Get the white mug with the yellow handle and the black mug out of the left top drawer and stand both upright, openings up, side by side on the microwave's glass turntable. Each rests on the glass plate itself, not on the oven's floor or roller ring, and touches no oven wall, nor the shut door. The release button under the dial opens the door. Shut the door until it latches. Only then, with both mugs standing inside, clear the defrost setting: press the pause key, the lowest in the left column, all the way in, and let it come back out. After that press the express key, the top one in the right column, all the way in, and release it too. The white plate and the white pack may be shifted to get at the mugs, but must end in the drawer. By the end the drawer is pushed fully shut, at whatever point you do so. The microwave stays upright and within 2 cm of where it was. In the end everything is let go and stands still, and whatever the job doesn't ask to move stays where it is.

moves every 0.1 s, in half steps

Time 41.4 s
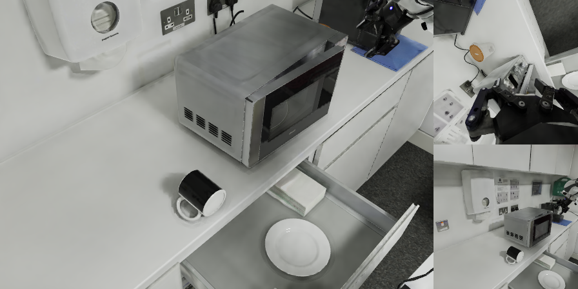C544 R602648505464586537517545412087e622587362

R473436425497452426500
R471448427495454424500
R472466429493458424500
R474480433493462424500
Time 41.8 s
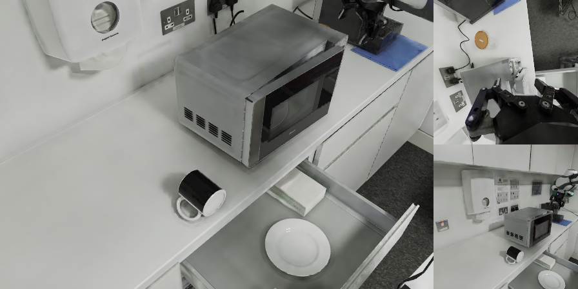C544 R590638499489593535552535423087e617585358

R485502438492470432500
R496518442491476439500
R519550451490486457500
R539574460490494471500
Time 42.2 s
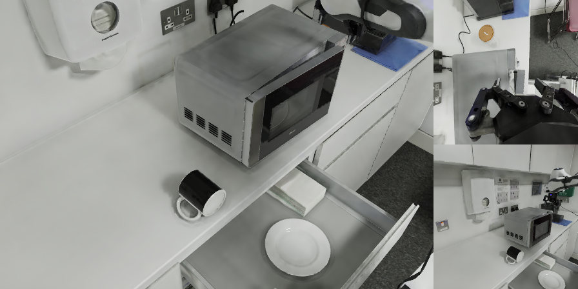C544 R580638495508593537570521432087e613586357

R556570468489502481500
R561556473490504487500
R557536474492504489500
R555522476493504491500
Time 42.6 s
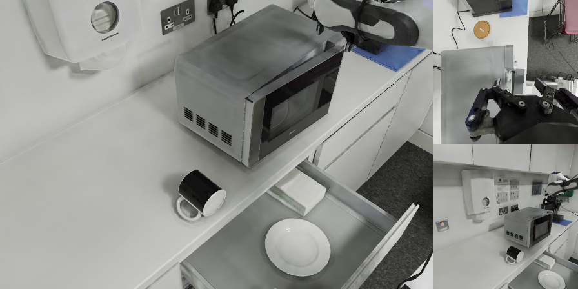C544 R581643494511593535571517432087e612586357

R555518476493504493500
R553518474493504493500
R549518475493504493500
R537516475493502495500
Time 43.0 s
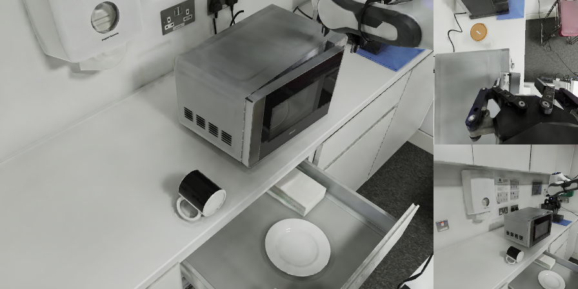C544 R585644494514593535571515431087e613586357

R523510475
R509506480
R502502488
R497500494
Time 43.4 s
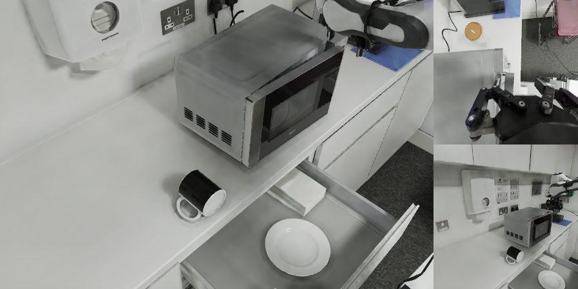C544 R588646491515593533570513430087e615584355

R496500499
R494500503
R494500503
R494500503
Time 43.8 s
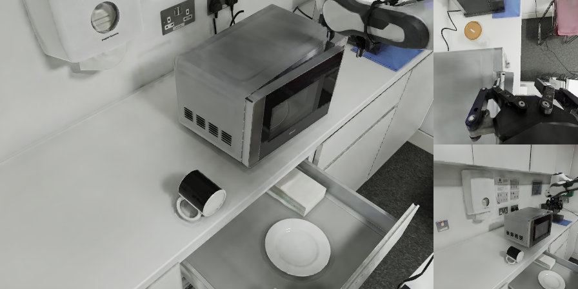C544 R588646491515593532571513430087e615584355

R497500505
R499500504
R501500506
R501500506
R501500506
R497512508
R495526511500502500500
R495536511
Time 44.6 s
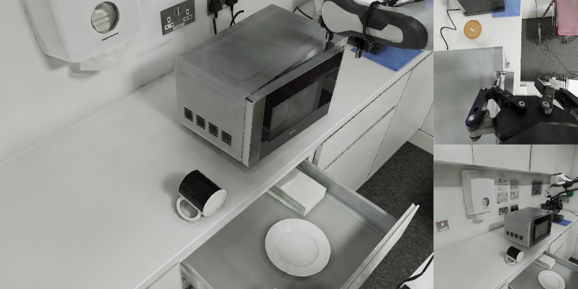C544 R588647491515594532571512430087e614585355

R495542511
R495544509
R495544509505502503500
R497548508507502505500
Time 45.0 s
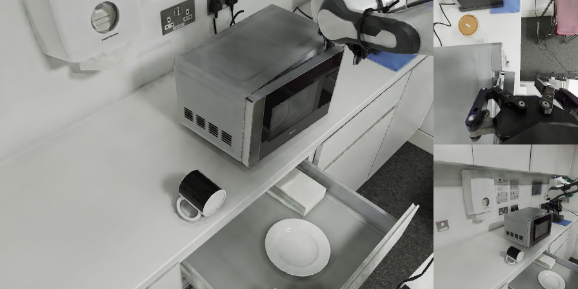C544 R587652491516594530571510430087e613585357

R499552506507502505500
R501538504507502503500
R501524506507502503500
R509510495507506503500
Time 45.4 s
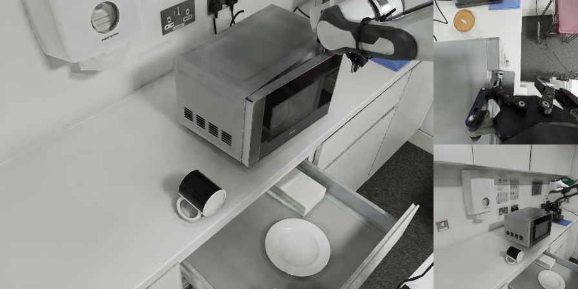C544 R588658490516594530571510430087e613585357

R516504482507508505500
R527502460505514505500
R534500439503518508500
R543496403497528510500
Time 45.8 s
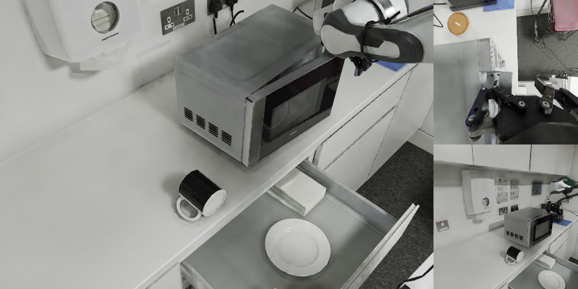C544 R590659488518594529567510427087e614584355

R550496372492536515500
R548496344486542518500
R542494326485546522500
R528496318485548524500
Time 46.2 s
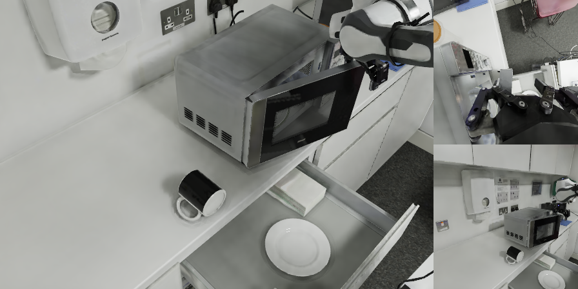C544 R598658469517597519549508413087e623580343

R514498314484548529500
R495500313484550531500
R481500315484550533500
R468500317488550532500
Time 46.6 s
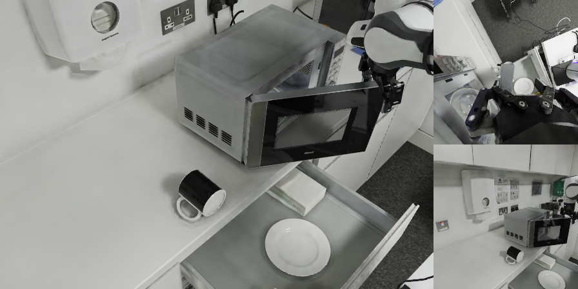C544 R600658448511599509528505404087e632577330

R458502320492552529500
R449502326495552523500
R441502329499554518500
R434502340502554512500
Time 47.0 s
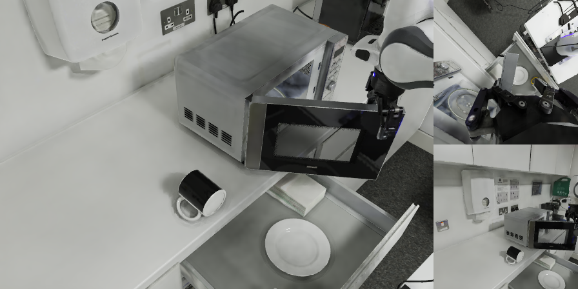C544 R593657425504600503504503400087e641579315

R430504350501552510500
R433504372503548508500
R436506392501544508500
R446504417501538508500e517518453
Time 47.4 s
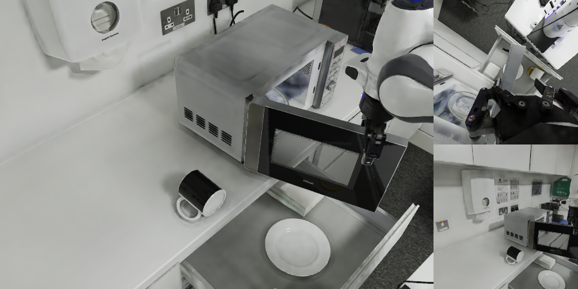C544 R582657405503600504481504402087e645582303

R452504432501534508500e513514466
R456504446499530508500
R454504448499528506500
R453502452497526507500
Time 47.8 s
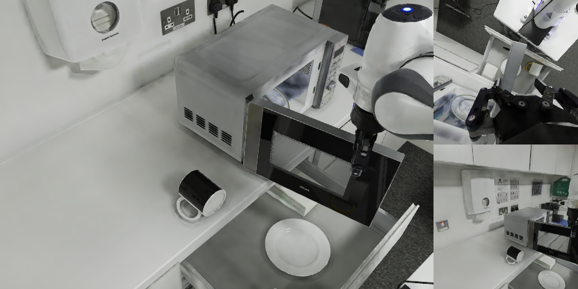C544 R576657398503600505467506406087e646583299

R453502454497524507500
R465464465497516507500
R476428475497512507500
R472400472499508506500
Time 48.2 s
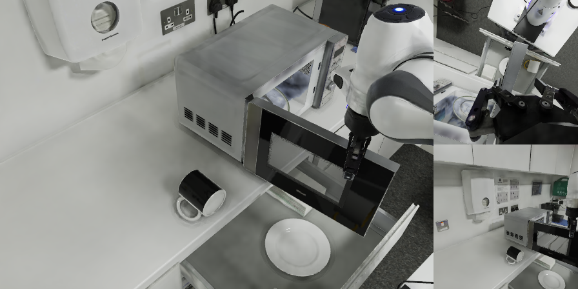C544 R572654393504600504460506409087e645583298

R461386465499506508500
R439406444497504507500
R423430428497502507500
R435462443497502505500
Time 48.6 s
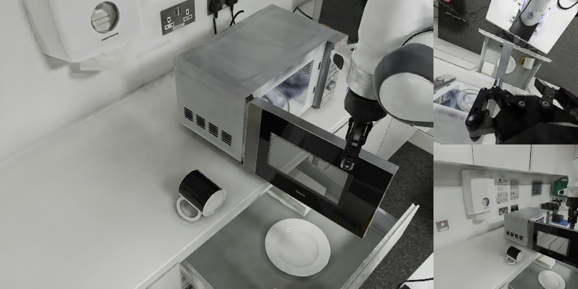C544 R565640386503600505459506409087e646584297

R456482464497504505500
R475492483495504505500
R485496492493504505500
R487496494493504505500
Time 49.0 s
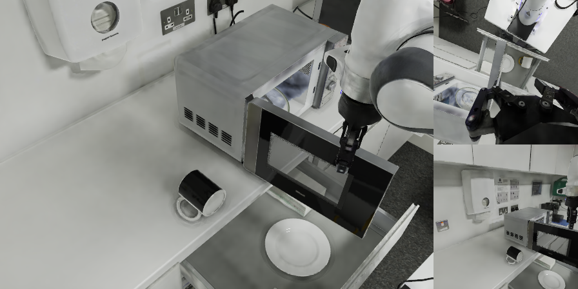C544 R563639384503600506459507409087e646584297

R485496494495504505500
R488494498495504505500
R492496499
R496498503
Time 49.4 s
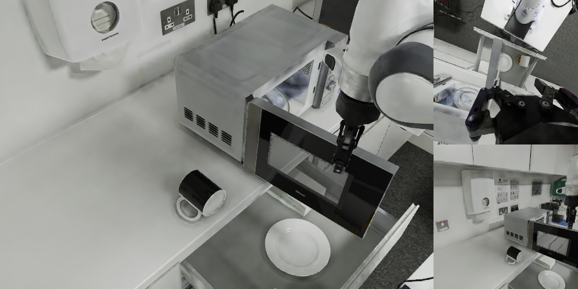C544 R561639383501600504458504409087e645583298

R500498502
R502500502
hold
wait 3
R498512484501518508500
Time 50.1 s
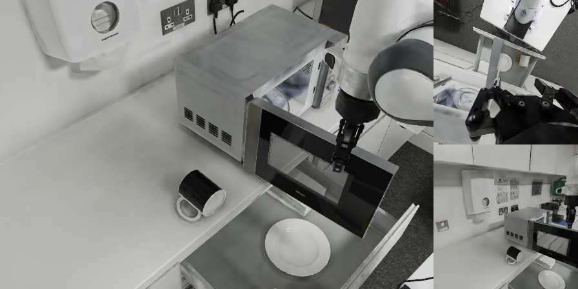C544 R561639383501600503457503410087e645583298

R495522468502536514500
R493538452503558520500
R492552445507574523500
R492562443510584525500
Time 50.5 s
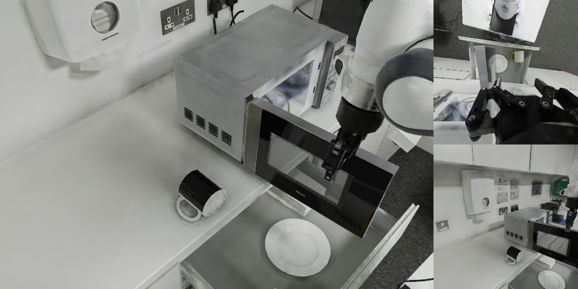C544 R559641378495600499437496422087e646585294

R494568444511588523500
R497572450511590521500
R496574458511592519500
R495578466511594519500
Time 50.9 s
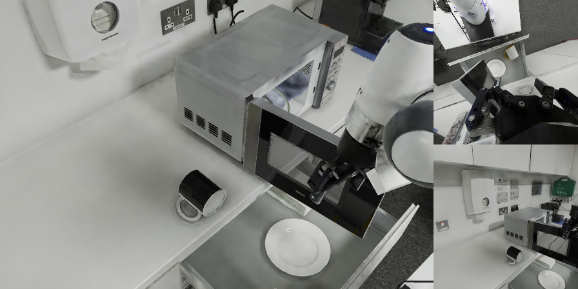C544 R555651367486599504408489462087e649593280

R496578472510594517500
R495582479509596517500
R494582485509596517500
R491586491509596517500
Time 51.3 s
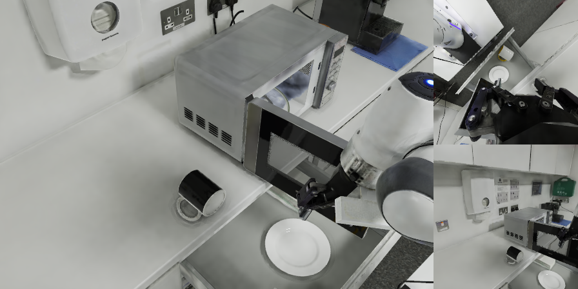C544 R552661360483598510402482507087e648602269

R490590497508594515500
R489596506507594517500
R487598510505594518500
R486604516503594518500
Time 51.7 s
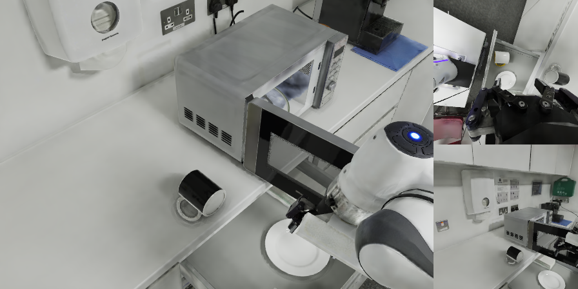C544 R547675357482597515417477551087e644609262

R484608518501594518500
R487614522499594518500
R487618522497592519500
R493624519494592517500
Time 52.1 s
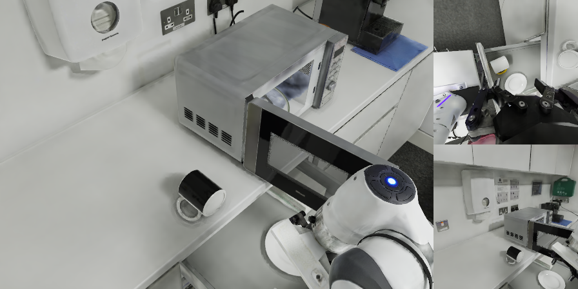C544 R544692356482597519451475584087e637612258

R494628517490592518500e430502494
R500630512488590516500e423494501
R503630510486590514500
R509630507486590512500
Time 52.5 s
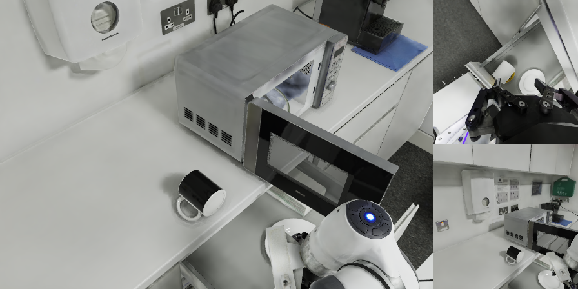C544 R542709355482597518490480597087e629613257

R510628503484590512500
R512620498486584512500
R510612497485578510500
R510592497489566510500
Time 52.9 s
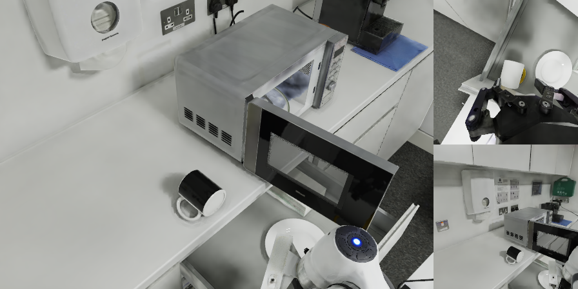C544 R545728353485598515533490594087e617613258

R508576499491558507500
R505546505497538505500
R503522510501522504500
R500506512505510503500
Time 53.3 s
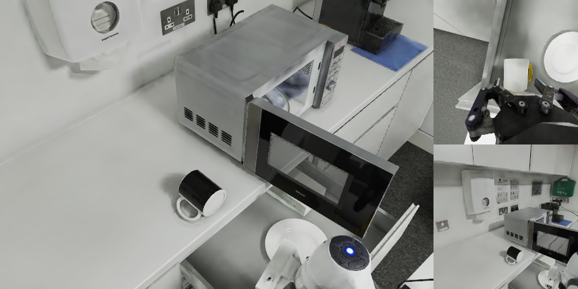C544 R545738352486598512554498584087e609613260

R502500514506506501500
R504500514508504501500
R504498516508502501500
R506500511506502499500
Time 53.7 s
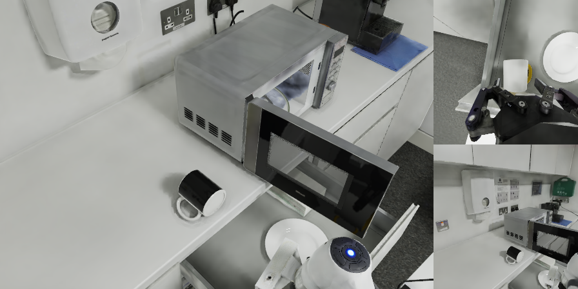C544 R545738352485598514555497583087e608613260

R505500509
R505500505
R505500503
hold
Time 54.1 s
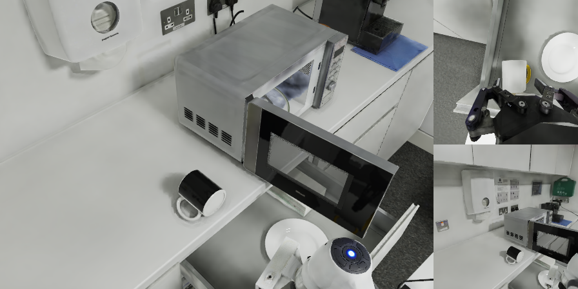C544 R545738353485598515556496583087e608612261

hold
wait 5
R500516502498498500500
R496532503
R493544505494496503500
